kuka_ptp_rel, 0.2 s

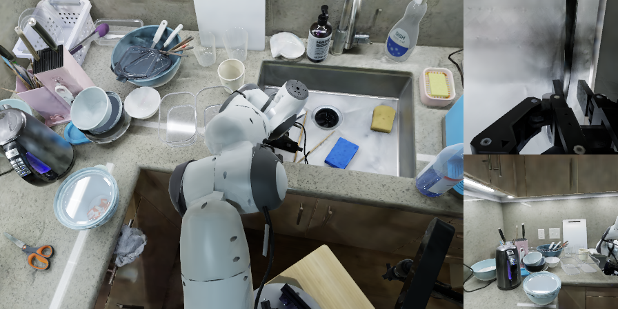R joints -28 62 -17 -83 49 135 -29, 541 -423 -124, 19 21 -96, 67 69 28, 22. Camera 50 -117 964, 42 -15 -89, -53 -84 -11

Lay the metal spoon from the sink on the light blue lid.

PTP_REL {A1 -0.12, A2 0.01, A3 0.17, A4 0.04, A5 -0.15, A6 0.08, A7 0.07}
GRIP(22.0)
